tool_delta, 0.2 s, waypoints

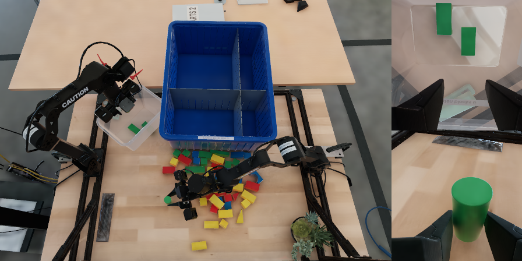R -109 989 162, -86 46 -23, -27 -2 96, 27. L -300 862 501, 3 100 4, -62 5 -78, 39. Camera 1037, -1 91 42, 100 1 0

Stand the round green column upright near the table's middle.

R500498505502502502473 L500500500500500500499
